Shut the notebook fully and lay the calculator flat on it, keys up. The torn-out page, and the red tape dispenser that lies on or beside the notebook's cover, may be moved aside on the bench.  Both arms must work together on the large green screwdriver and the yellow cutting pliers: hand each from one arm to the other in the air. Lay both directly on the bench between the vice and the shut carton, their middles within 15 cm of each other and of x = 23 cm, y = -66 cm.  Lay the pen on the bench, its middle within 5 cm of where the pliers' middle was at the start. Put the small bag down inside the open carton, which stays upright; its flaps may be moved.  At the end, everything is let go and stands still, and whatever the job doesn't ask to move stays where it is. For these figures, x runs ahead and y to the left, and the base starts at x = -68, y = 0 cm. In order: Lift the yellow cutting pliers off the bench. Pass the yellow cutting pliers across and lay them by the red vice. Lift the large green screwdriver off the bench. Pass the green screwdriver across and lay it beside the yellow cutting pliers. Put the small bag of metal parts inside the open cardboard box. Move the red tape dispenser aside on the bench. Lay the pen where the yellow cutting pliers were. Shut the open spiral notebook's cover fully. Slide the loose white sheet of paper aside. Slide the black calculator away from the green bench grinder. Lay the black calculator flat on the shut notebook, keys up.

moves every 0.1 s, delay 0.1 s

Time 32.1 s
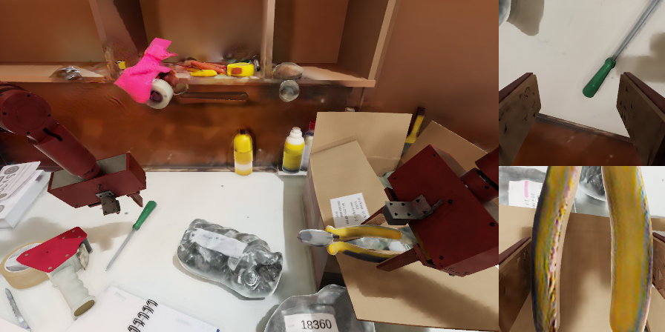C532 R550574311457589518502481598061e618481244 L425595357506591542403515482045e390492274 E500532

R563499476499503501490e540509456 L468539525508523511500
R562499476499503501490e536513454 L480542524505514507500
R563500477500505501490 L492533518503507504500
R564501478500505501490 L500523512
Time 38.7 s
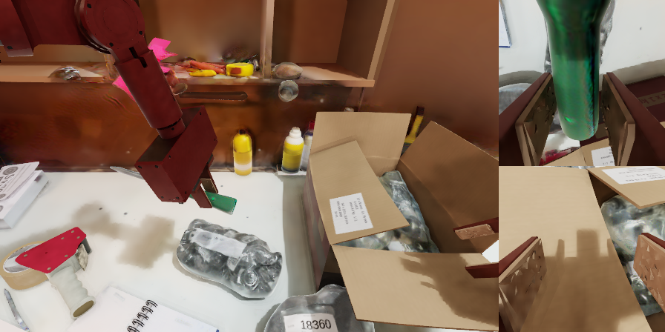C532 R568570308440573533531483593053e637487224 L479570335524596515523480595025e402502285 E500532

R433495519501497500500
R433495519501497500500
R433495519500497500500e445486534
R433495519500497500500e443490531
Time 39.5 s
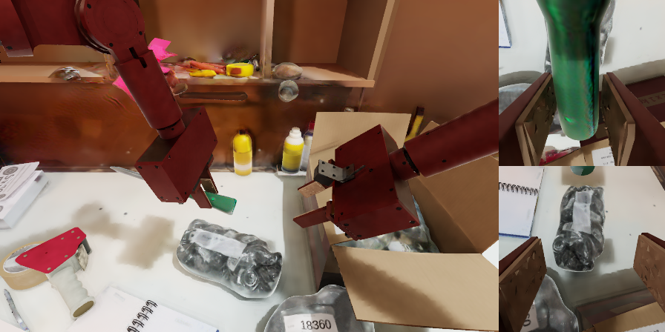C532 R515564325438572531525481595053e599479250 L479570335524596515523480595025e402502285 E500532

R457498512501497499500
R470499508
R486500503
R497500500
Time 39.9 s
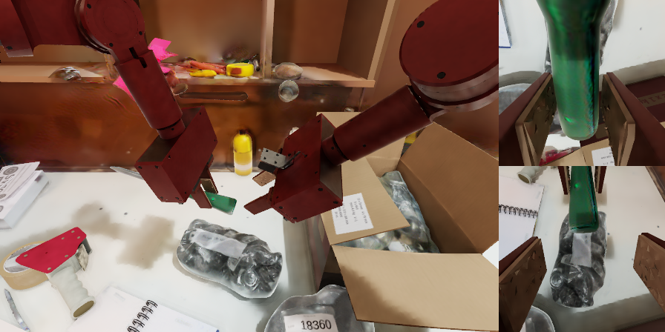C532 R498563329437571530522480595053e585481255 L479570335524596515523480595025e402502285 E500532

hold
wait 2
R493506503
R486511506
R480517507500500501500
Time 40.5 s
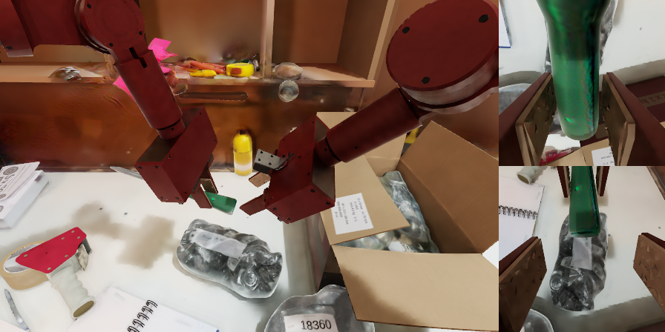C532 R497564330437572530522480595053e583482257 L479570335524596515523480595025e402502285 E500532

R477520509
R481519507
R486515505
R493508503500500500460e498506509
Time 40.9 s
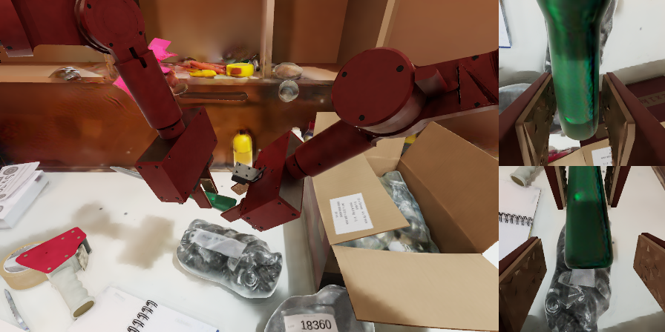C532 R489571333436571530523480595053e576485262 L479570335524596515523480595025e402502285 E500532

R498502501500500500460e503502505
R500499500501499500471
R500500500500500500471
R500500500500500500471
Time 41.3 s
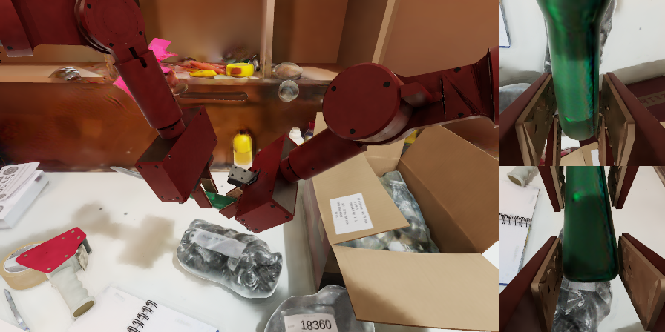C532 R488573334436571530523480595031e576487264 L479570335524596515522480595025e402502285 E500532

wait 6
L500499499500500500520
L500499499500500500520
L500500500500499500512
hold
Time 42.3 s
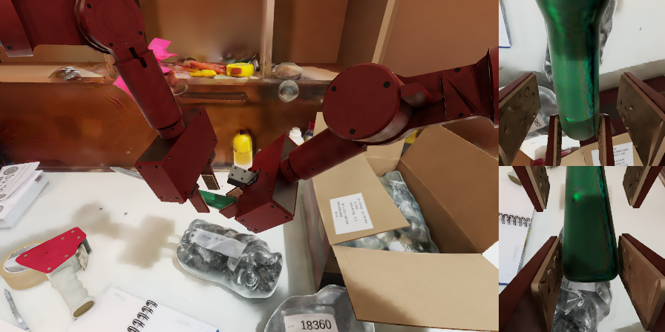C532 R488573334436571530523480595031e576487264 L479570335524596515522480595045e402502285 E500532

hold
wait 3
L498490499
L495481497
R511497500500501500490 L480480496498488499516
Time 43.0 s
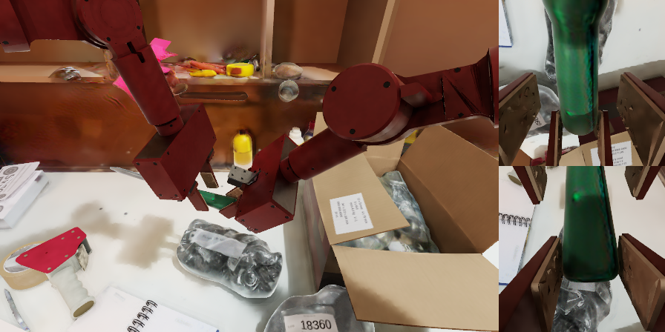C532 R488573334436571530523480595031e577486264 L478567334524596515522480596045e400500283 E500532

R522494500499502500490 L465483496495475498516
R538489502499504500490 L454498498493464497505
R550486501499506500490 L449513499491457496500
R560483501498508500490 L447519499490455496500
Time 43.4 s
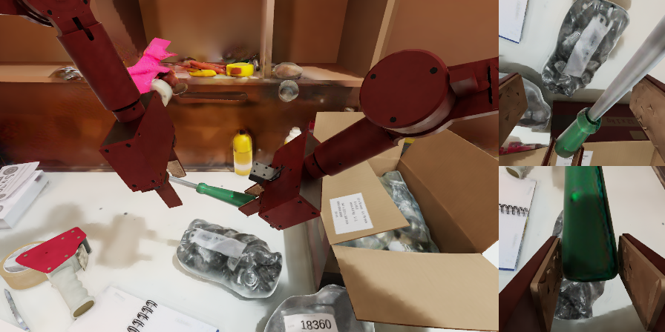C532 R499571333438572531525481595031e585484261 L463565333521596516479488597062e392496278 E500532

R566481503498508500490e548490479 L448519499491455497500
R568481502498508500490e549493478 L449519499491455497500
R568481501498508500490 L449518500491455496500
R567481502498508501490 L448518500491455496500
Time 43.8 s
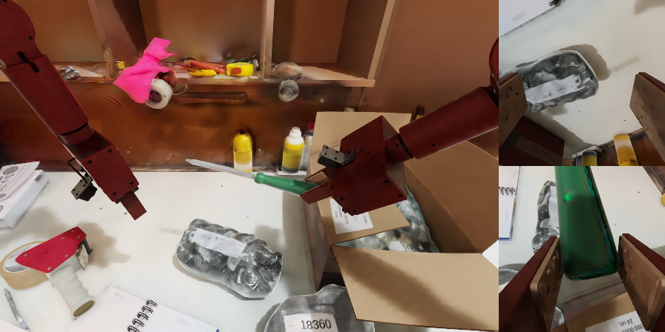C532 R530563334443574536538485591031e605480251 L438575333515598514416505554062e380493270 E500532

R567482502498507501490 L448518499492455497500
R567482501498507500490 L449517499493455497500
R568482501498508500490e528502474 L449515499493455497500
R568482501498508500490e525503475 L449515499493454497500
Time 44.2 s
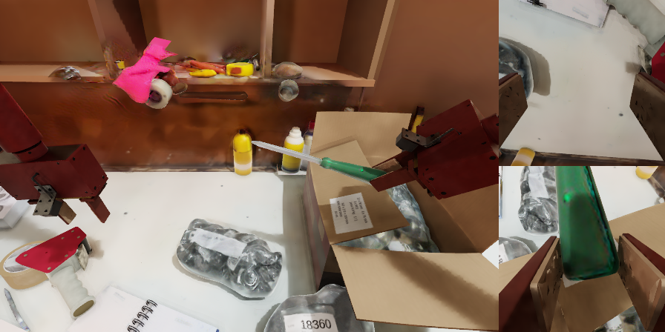C532 R559556335447575540547488587031e621480242 L416582332510599511402512487062e372491265 E500532

R567482500498508500490 L449515499494454497500
R567484501498508500490 L449513499495455497500
R568486501498509500490 L448513499495454498500
R569489502497510500490 L448512499495454499500e504494495
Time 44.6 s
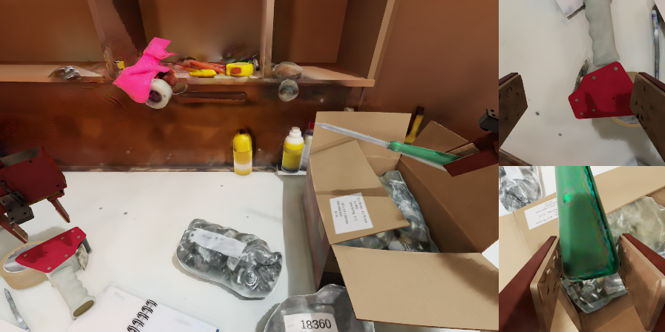C532 R584550335451576543557490582031e629482234 L397588332508599509428512432062e369490262 E500532

R569492502497511500490 L449511500496454499500
R569499502497512500490 L449511500496453499500
R569504503496513500490 L449511499496454499500
R568513503495516499490 L449510499496454500500
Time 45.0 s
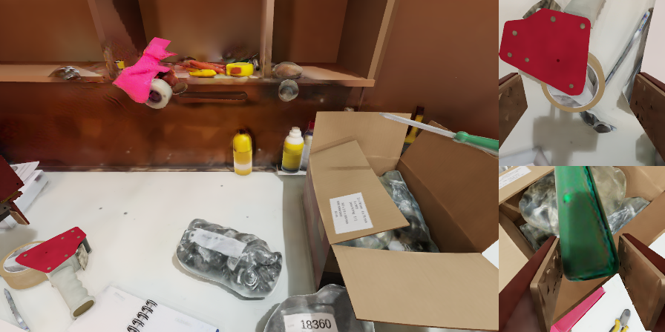C532 R617548337460579547571494570031e638486231 L372594331504600506499506400062e370489263 E500532

R567520503495517499490 L449510499496454500500
R563529499495517500490 L449512498496454500500
R559536494495518500490e507504504 L449514498496454500500
R553542487495517499490e506503500 L457525499497462500500
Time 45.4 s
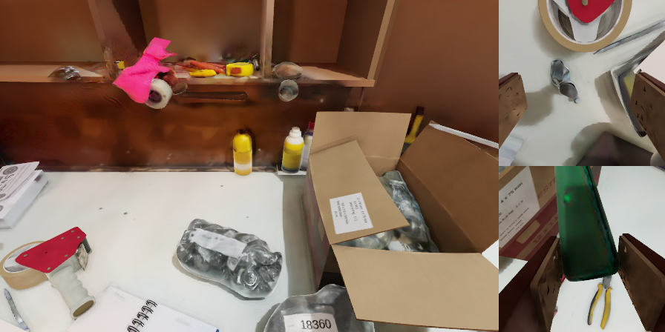C532 R645559337474583550587497550031e642489232 L350598331501600502564501423062e371492269 E500532

R549545482495516499490 L467536499497470500500
R543549476495514500490 L483534499498484500500
R539551473496513500490 L496527499499497500500
R535553471497512499490 L500514499
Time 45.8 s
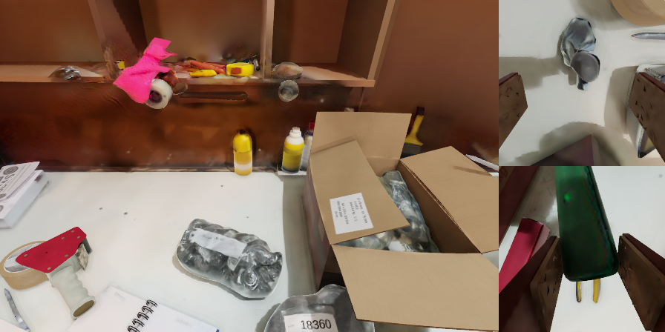C532 R661577329484586549595499532031e646491232 L342610330500600500582500443062e369498276 E500532

R533553469497511500490 L500504499
R533553469496512500490
R533554469496512500490e513512506
R530550471497511500490
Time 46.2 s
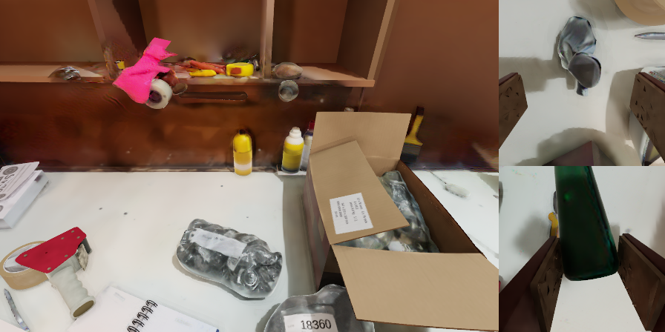C532 R676599316493588546599500515031e651495231 L342612330500600499582500442062e369499277 E500532

R528546473497510500490
R521534480498507500490
R514524486498505500490
R506511494
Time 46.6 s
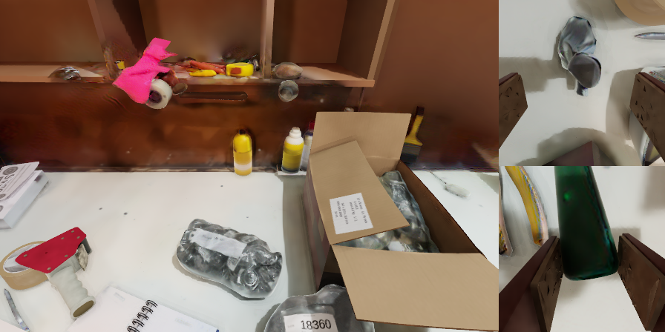C532 R686618306499590543600500502031e657501233 L342612330500600499582500442062e369499277 E500532

R502502498
hold
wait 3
R499508500 L500506502501496500500
R499516499 L500514504501493500500
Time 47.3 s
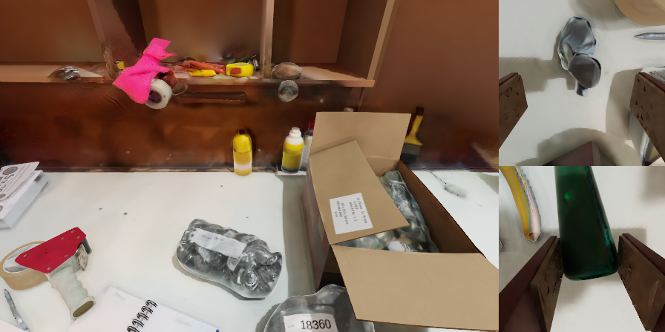C532 R687619305500591542600500501031e658502234 L342613331500600500583500444062e369501278 E500532

R500522499 L500526506500490500500
R500524499 L500535507500488500500
R500519499 L501535504500492500500
R500513499 L500530501
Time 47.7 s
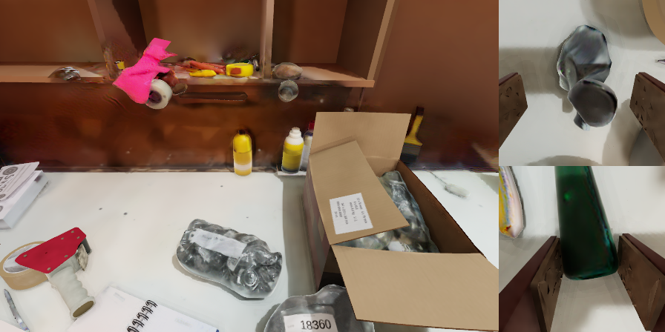C532 R687627305499591542600500501031e660506236 L342623333500600501589501455062e368505282 E500532

R500507500500500500516 L500521500
R500502500500500499516 L500514499
R500500500500500500510 L500506500500500500460
L500502500500500500460
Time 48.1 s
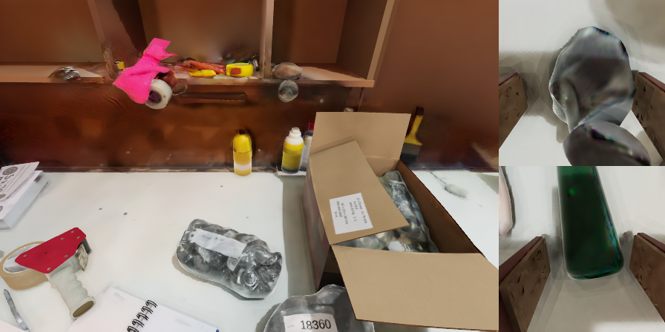C533 R689629302500591542600500500048e663507234 L344631332500600501590501456051e369509283 E500532

L500500500500500500461
L500500500500500500464
L500500500500500500465
L500500500500500500465
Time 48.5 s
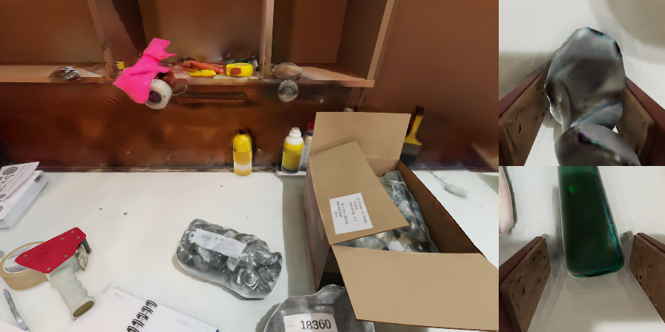C533 R689629302500591542600500500048e662506234 L344631332499600501590501456036e369509283 E500532

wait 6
R500490500 L500490500
R500480499 L500479500
R494462505501499499493 L501465500
R488449510501499499493 L500456501
R477444520500497499500 L509452499501507500490
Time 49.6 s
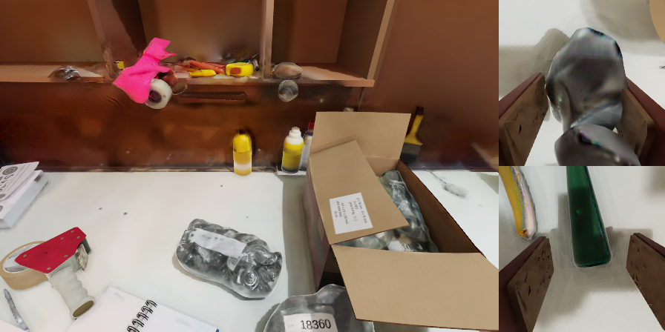C532 R685616307500590543600499502042e655499235 L342619333501600500590500457035e369503280 E500532

R469445527500495499500 L518452497502514501490
R459449526501491499500 L535460493503528501490
R452454522501488499500 L549469490504540501490
R444462516502484498500 L558477488505545500490
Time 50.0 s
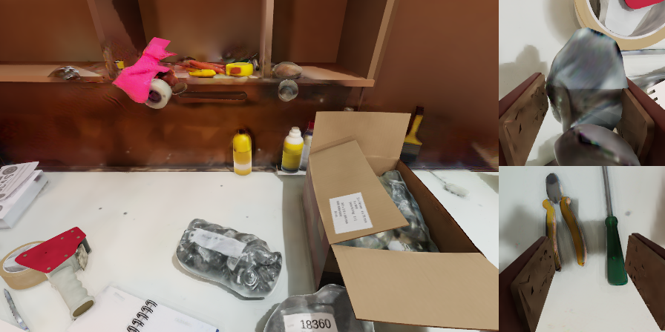C532 R671597316496590543599499511042e644489234 L353604331500600503572502430035e373493271 E500532

R438470511502481497500 L560483488506547500490
R434477505502479497500e477486490 L561485488506548501490
R432482501502477497500 L561486487506548501490
R432486498502476497500 L561486487506548501490
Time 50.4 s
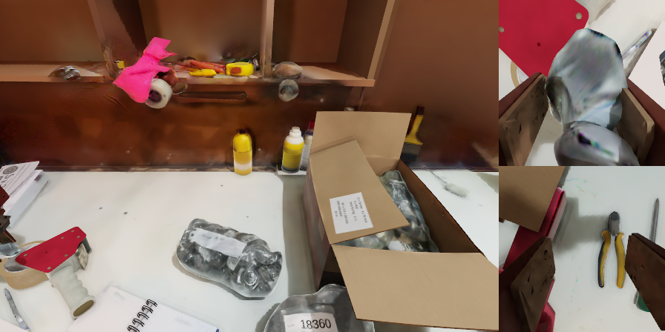C532 R644585319487589543592495539042e634483230 L379597325504599509508509401035e374485259 E500532

R432488496502476497500 L561486487506548502490
R432487495502478498500 L562487487506548503490
R432487494502480498500 L562488487506548503490
R432487492502481497500e475491497 L561488486507548504490
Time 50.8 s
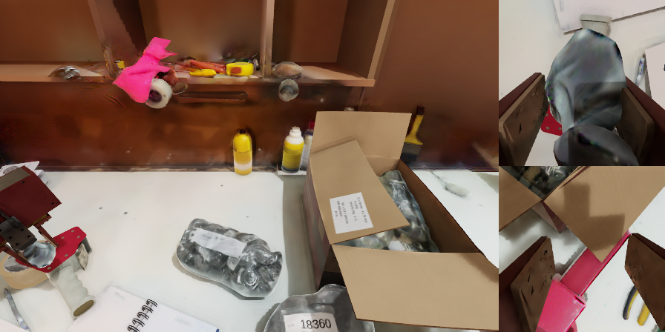C532 R611579317475589539571490570042e626480227 L409591320510598514433517428035e374484254 E500532

R432487491501482497500e472490499 L561488486508547504490
R432486490501483498500 L562488486508547505490
R433486490502483498500 L562488486509547505490
R433486489502484498500 L562488486510547505490
